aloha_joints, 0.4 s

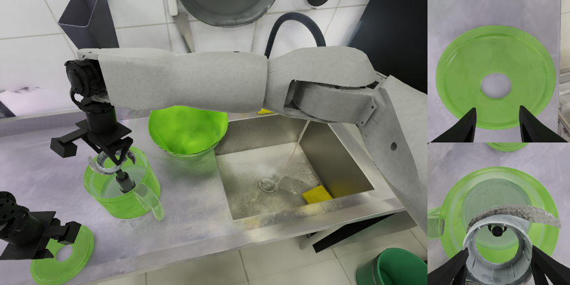R joints -85 -6 90 78 -12 -25 80, 518 238 210, -18 19 -97, 70 71 0, 59. L joints 71 88 -97 -118 -4 21 71, 370 415 68, -10 -1 -100, -98 18 9, 41. Torso joints -246. Base. Head -12 52. Camera 172 47 652, 60 -13 -79, -20 -98 1
[1.241, 1.531, -1.696, -2.067, -0.064, 0.366, 1.232, 0.45, -1.477, -0.100, 1.575, 1.358, -0.208, -0.441, 1.402, 0.66, -0.246, 0.000, 0.000, 0.000, -0.210, 0.907]

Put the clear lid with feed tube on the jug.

[1.231, 1.526, -1.708, -2.055, -0.077, 0.369, 1.187, 0.24, -1.453, -0.100, 1.591, 1.358, -0.204, -0.441, 1.371, 0.58, -0.246, 0.000, 0.000, 0.000, -0.212, 0.907]
